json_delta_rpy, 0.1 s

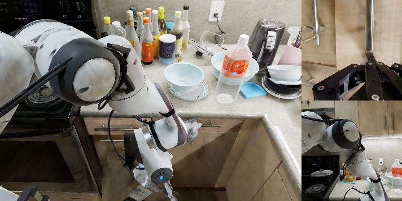R 597 -126 -88, 76 50 -41, 40 14 91, 0. Camera 33 -372 655, 68 26 -68, 35 -94 0

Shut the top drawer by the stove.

{"arm": {"position": {"x": 2.0, "y": 0.9, "z": -0.2}}}
